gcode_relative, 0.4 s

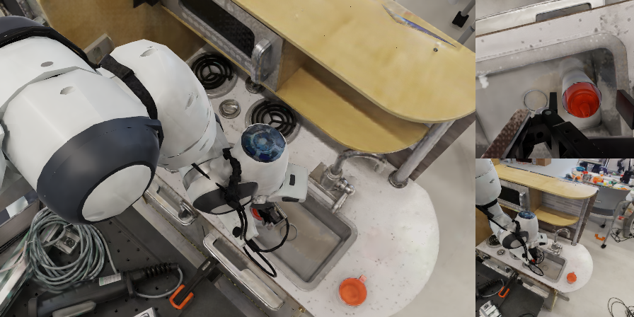R 531 -76 33, -1 1 -100, 13 99 1, 63. Camera 267 -284 1062, 29 29 -91, 71 -71 0

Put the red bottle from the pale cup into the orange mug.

G91 G1 X0.6 Y-0.3 Z-1.0 A0.0 B0.0 C0.0 S63.4
